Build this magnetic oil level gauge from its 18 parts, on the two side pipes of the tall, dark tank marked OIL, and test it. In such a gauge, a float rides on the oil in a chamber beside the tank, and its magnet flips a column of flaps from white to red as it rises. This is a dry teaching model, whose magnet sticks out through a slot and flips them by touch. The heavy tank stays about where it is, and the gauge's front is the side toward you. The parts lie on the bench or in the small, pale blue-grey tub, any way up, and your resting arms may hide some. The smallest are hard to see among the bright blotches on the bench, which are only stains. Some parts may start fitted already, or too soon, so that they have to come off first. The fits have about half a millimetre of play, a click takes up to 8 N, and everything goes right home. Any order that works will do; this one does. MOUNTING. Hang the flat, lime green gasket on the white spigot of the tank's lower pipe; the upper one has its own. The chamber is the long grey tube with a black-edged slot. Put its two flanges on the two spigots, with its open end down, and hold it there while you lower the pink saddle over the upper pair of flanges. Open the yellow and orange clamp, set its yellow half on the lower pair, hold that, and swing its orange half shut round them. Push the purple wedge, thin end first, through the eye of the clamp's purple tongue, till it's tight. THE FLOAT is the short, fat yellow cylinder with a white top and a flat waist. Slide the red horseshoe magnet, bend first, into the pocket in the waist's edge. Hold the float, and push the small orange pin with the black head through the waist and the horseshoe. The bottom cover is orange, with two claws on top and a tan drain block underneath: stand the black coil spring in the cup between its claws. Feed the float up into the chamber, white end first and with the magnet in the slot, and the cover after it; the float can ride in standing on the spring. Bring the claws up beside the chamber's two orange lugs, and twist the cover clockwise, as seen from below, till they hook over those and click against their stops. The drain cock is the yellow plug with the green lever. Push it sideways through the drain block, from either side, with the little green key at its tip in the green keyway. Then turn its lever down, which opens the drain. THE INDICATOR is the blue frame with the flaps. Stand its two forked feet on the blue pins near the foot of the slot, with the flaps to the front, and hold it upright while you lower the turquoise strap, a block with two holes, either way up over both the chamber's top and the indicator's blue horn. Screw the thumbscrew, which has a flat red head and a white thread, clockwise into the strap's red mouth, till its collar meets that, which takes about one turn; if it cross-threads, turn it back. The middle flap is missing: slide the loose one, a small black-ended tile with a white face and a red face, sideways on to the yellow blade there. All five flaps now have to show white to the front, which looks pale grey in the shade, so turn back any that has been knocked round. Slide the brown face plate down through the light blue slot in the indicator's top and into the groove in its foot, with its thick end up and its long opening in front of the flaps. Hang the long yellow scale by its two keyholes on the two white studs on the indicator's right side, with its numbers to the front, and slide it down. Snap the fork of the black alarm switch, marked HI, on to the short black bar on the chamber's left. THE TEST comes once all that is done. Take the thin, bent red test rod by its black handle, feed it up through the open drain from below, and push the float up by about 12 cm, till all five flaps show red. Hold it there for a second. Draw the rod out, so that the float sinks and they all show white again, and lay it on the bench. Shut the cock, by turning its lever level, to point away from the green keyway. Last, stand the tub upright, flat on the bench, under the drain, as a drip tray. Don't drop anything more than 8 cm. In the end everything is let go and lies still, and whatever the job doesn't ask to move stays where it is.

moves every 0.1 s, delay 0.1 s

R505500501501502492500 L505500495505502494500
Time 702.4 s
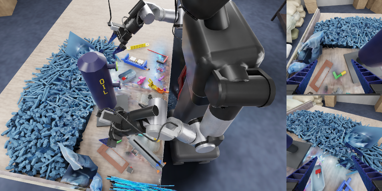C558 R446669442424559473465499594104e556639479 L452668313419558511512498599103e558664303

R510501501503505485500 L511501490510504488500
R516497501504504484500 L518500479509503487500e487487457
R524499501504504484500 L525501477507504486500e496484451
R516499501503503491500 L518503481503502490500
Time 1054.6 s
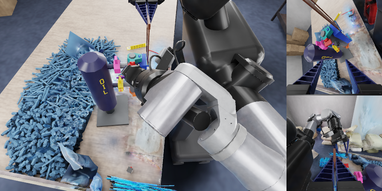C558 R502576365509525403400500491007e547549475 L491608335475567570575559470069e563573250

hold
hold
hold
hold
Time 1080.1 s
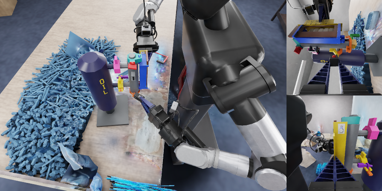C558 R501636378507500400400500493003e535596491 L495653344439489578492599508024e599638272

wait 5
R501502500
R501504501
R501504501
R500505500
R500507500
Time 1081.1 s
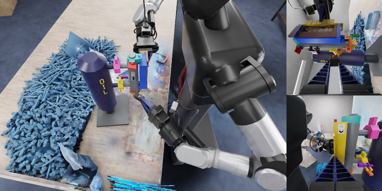C558 R501637378508500400400500492003e535597491 L495653344439489578492599508024e599638272

R500506501
R500506501
R500506501501501500498
R500506501
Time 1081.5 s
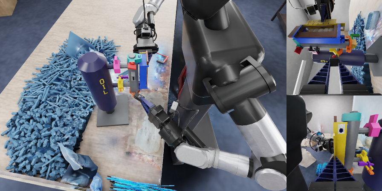C558 R502638378507499400400500493003e534598490 L495653344439489578492599508024e599638272

R500506501
R499505501
R500500500500500500498
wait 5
R500500500500500500514
R500500500500500500509
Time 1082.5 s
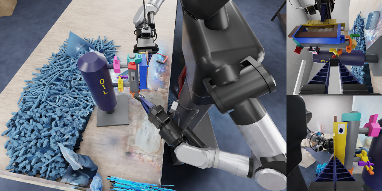C558 R502638378507499400400500493005e534598490 L495653344439489578492599508024e599638272

R500500501500500500506
hold
hold
hold
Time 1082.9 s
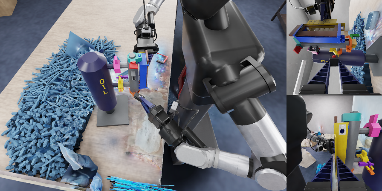C558 R502638378507499400400500493012e535598491 L495653344439489578492599508024e598637271

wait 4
R499500511 L500500500504504494490
R499500523 L500499500507508487490
R489500517500508499521 L499497499508509484490
R481499506499515497521 L498496498508509485490
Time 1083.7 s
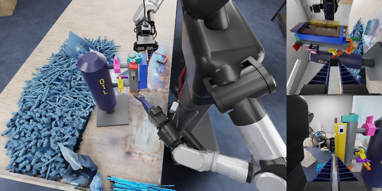C558 R499638384502499400400500498020e537595491 L495652344444491582508598517024e593634265

R483498503498516495513 L498493497507509485490
R484499504498517494500 L497493495507509484490
R483502507498518493500 L497491495508509485490
R480504511499519492500 L497491495508509485490
